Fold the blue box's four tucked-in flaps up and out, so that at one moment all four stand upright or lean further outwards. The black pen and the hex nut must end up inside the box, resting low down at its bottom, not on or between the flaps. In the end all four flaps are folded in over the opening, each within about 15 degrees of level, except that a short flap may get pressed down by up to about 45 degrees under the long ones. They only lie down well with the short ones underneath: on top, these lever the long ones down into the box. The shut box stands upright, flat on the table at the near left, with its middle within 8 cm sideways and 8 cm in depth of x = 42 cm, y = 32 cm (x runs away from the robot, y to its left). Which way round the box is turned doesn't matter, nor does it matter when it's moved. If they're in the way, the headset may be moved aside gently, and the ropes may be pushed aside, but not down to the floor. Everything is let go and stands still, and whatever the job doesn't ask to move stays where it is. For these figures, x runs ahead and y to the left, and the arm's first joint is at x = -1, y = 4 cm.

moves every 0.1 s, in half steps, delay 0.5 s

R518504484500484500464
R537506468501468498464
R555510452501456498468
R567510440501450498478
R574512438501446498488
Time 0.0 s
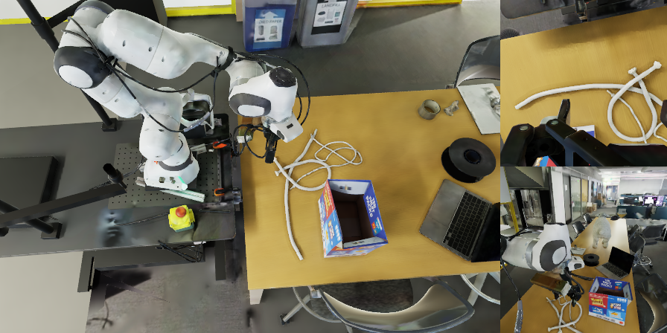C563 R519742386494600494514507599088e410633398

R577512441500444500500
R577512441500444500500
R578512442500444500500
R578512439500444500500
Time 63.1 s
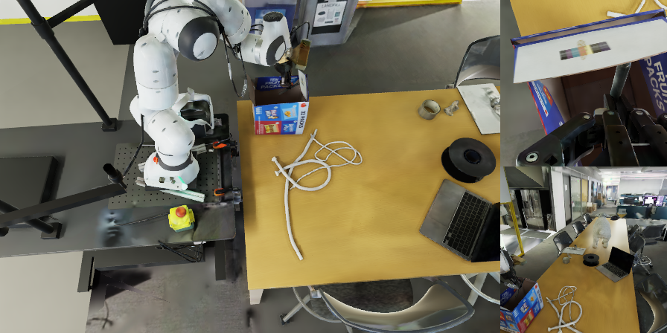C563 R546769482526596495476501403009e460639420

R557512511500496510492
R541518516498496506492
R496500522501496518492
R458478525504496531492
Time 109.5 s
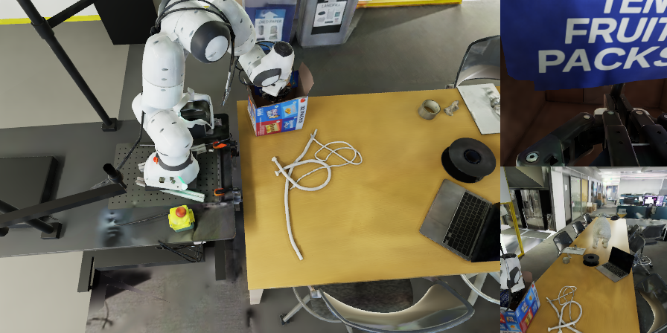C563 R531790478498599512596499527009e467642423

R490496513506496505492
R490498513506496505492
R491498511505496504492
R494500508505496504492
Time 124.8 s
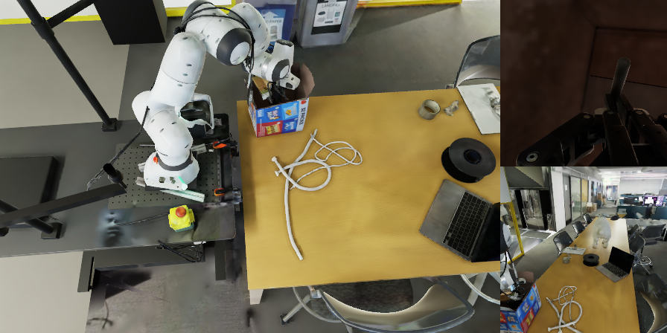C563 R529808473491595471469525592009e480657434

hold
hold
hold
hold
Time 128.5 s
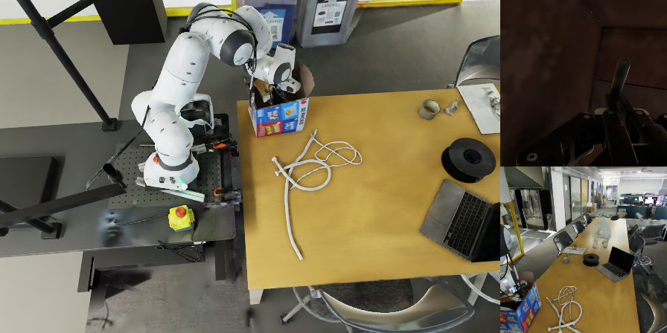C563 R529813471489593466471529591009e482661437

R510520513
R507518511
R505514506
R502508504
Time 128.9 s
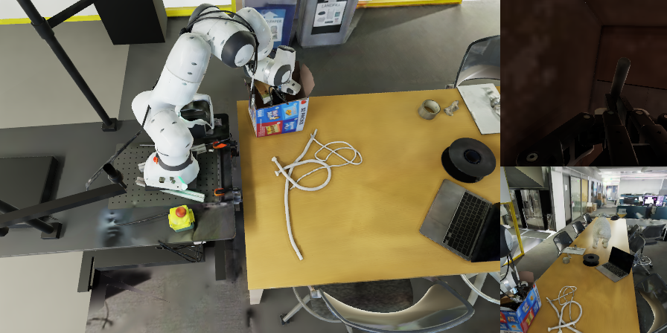C563 R530814470489594467471529591009e483662437

hold
hold
R499500502502500501514
R499500502500500500512
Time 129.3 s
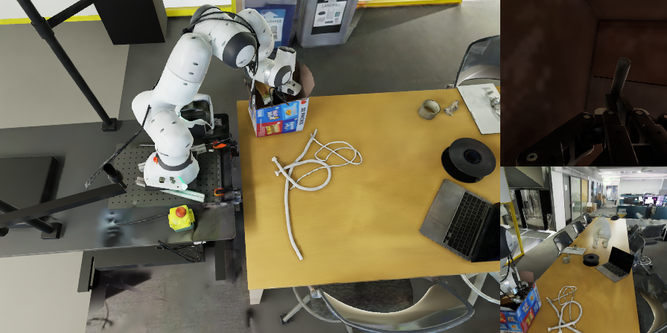C563 R531817472489594468471528592009e483663438

R499500502500500500512
hold
hold
hold
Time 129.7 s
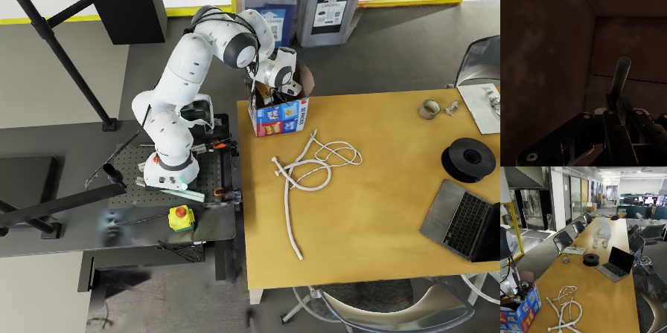C563 R531817472489594468472527592009e484664438

hold
hold
hold
hold
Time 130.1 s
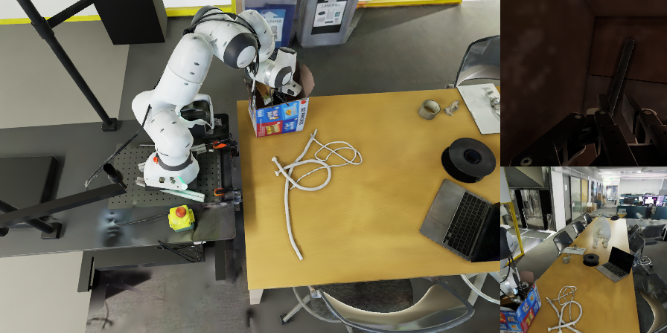C563 R531817472489594469472527592021e484664438

hold
R496480502
R493462502
R491442505
R488428506498498499500
R487416507504496498500
R483412509510496497500
R483404509518496496500
R483400509524496496500
R487388507531496493500
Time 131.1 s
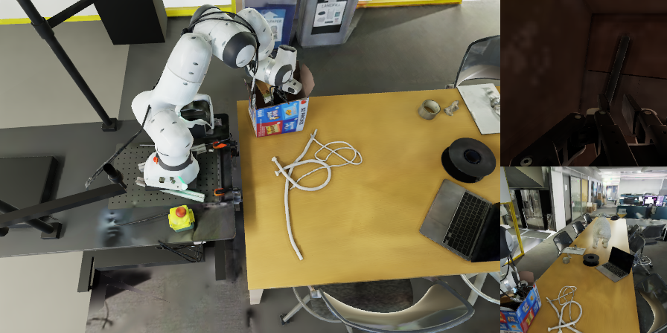C563 R532813474490595470472527592021e482662437

R488380503535496491500
R486370492531494493500
R482364481524492496500
R478360476516490495500
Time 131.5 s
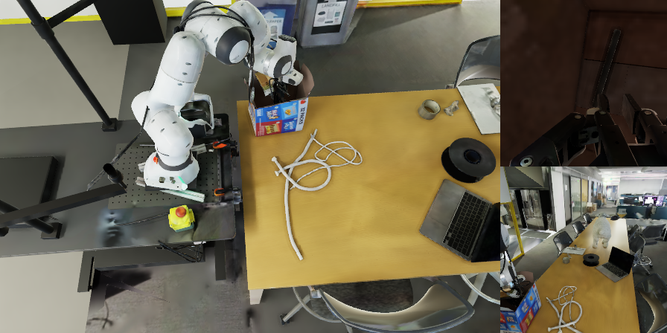C563 R533803479493597475472522593021e478656434

R478360473511488496500
R473362469506488499500
R473362466503488500500
R473362466503488500500
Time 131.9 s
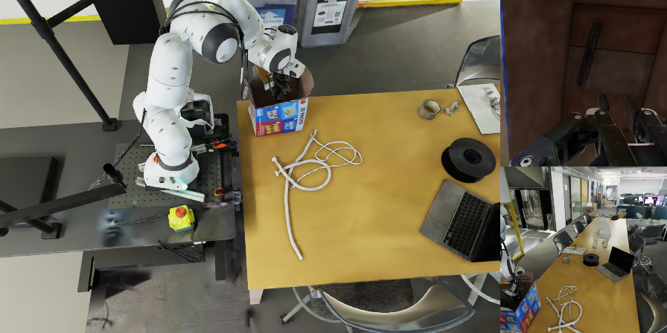C563 R534787482497600491472508596021e470646425

R476364466503488500500
R476406469502492501500
R479446471499494502500
R482482474498496503500
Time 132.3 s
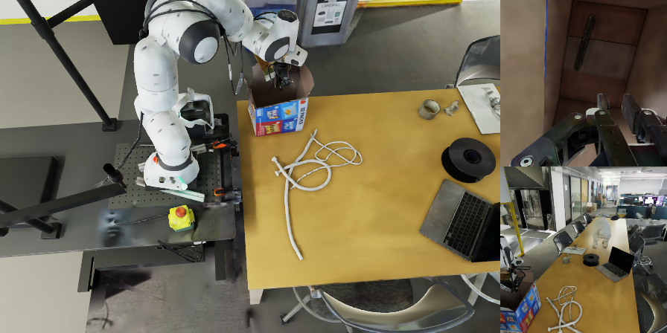C563 R534767482500600498468502595021e459637416

R484502478496496505500
R486506479496498505500
R488502480
R491500485
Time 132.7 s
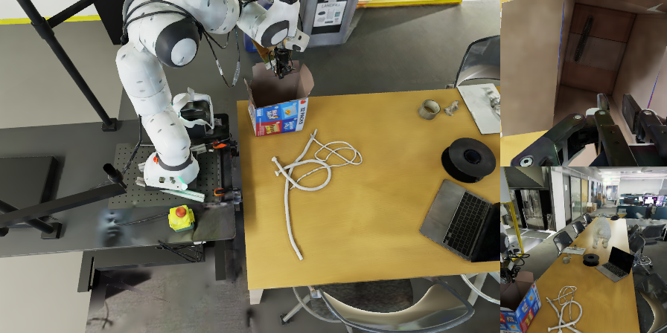C563 R533748480501600502464499593021e449633410

R493496489
R494494495
R497494498
R498496499
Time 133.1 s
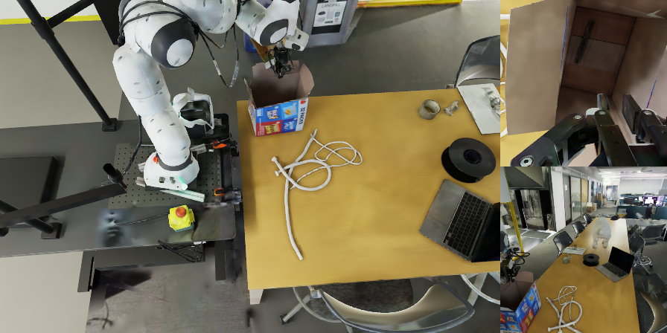C563 R532748479500600501463499593021e447632409

hold
hold
hold
hold
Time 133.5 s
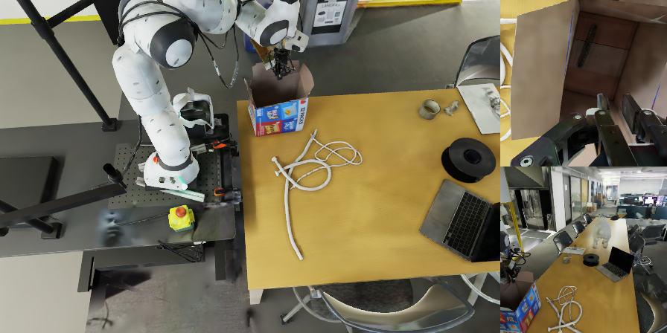C563 R531748478499600500463500593021e447632408

R472500506496494505511
R441500510494488511511
R416498516492482514508
R429496516494484511500
R425494515493484509500
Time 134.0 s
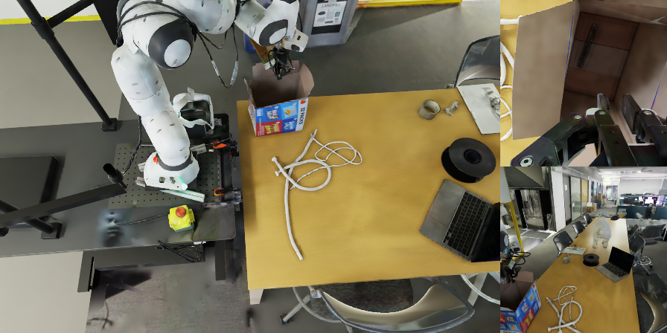C563 R531747477500600500463500593021e446632408

R420494511491482511500
R411496514490480513500
R430496512493486509500
R427496512491484511500
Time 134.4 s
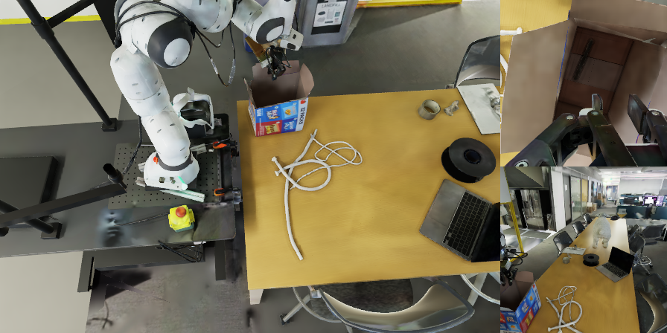C563 R523748478494600497457500590032e445632408

R423498511490484513500
R413500514489480514500
R433500514493484509500
R432506513490482510500
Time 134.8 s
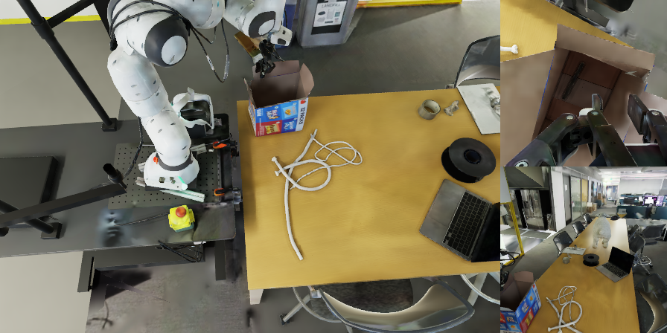C563 R511747480488599492449501586032e442631408

R427512509487480513500
R424516509487480513500
R423532511483478515500
R426546511482474516500
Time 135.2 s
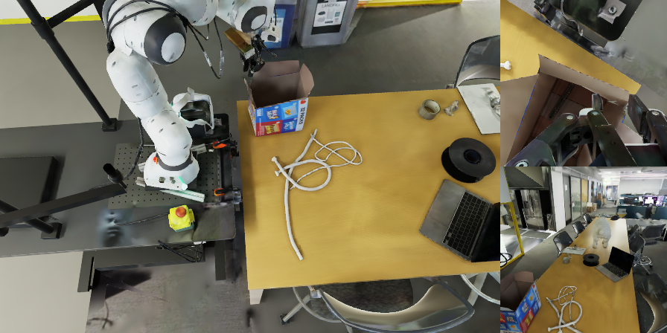C563 R499747482482597485442502581032e440631408

R441548510483478515500
R451560507482476514500
R456570504479474514500
R469566504481476511500
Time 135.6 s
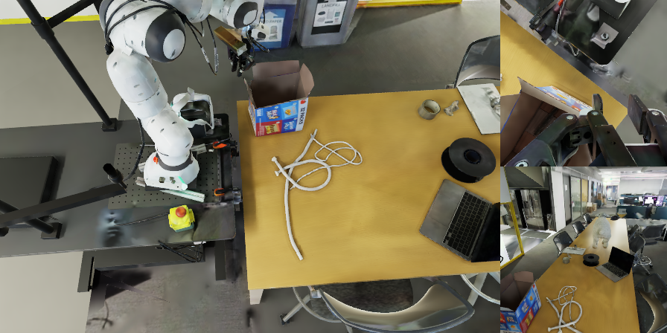C563 R487748482478595477434503575032e440631409

R480576502480476510500
R489582501478474508500
R494586501479474507500
R497594500478472506500
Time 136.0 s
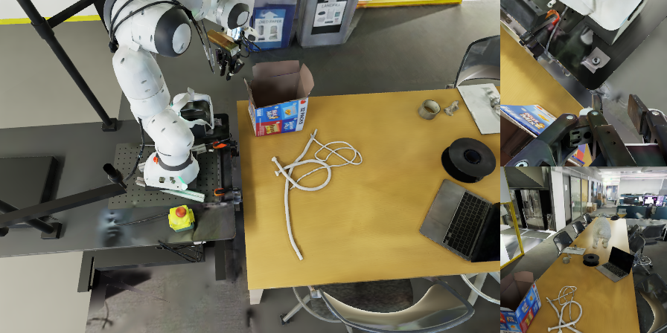C563 R476755482473591467425502566032e442633414

R500600503478472506500
R502600504478472506500e576568587
R507584508482478504500e566562574
R508576509483480502500
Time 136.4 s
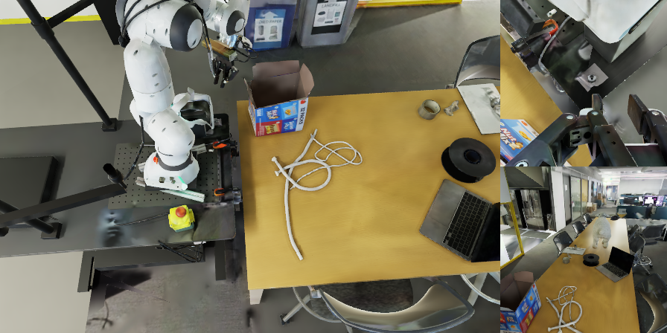C563 R469765480471585456418502557032e448636421

R513566510486484499500
R514558508487486497500
R513550510488488496500
R513544510488488496500
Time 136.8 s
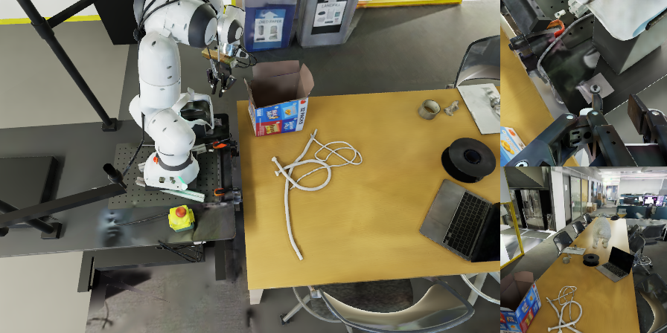C563 R466777477473579445411502546032e456641431

R511538511489490494500
R513534510492490494500
R513534510492492494500
R514532508492492494500
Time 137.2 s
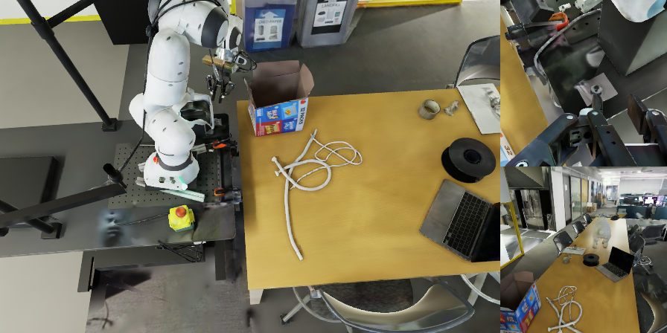C563 R465787476475574438408501539032e462648438

R515532507491492493500
R517528508492492491500
R518524509495494491500
R518518509495494491500
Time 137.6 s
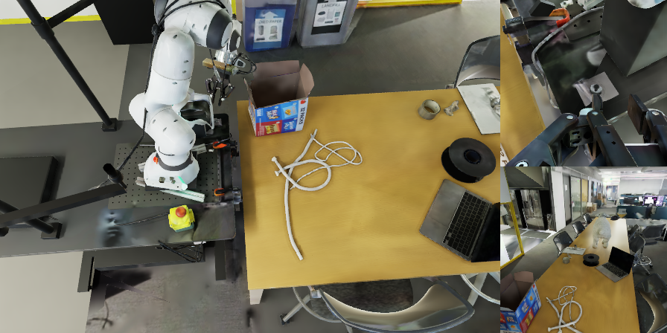C563 R464790476475572435407500536032e465651441

R520516510496496489500
R520514510496496489500
R518514509496496489500
R515514507496498492500
